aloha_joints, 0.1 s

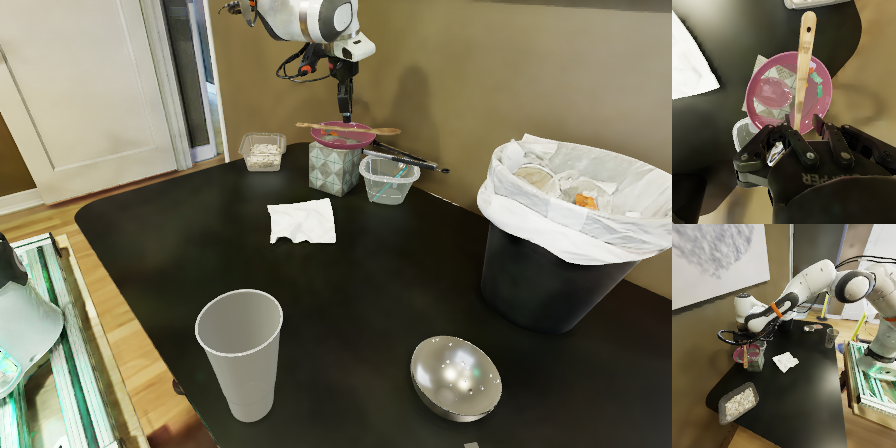R joints 11 52 8 -69 -9 135 68, 795 230 206, 25 7 -97, 71 66 23, 44. Camera 127 -486 497, 56 62 -56, 76 -65 5
[0.192, 0.902, 0.131, -1.198, -0.161, 2.363, 1.179, 0.51]

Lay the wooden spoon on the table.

[0.197, 0.963, 0.129, -1.144, -0.166, 2.383, 1.179, 0.50]
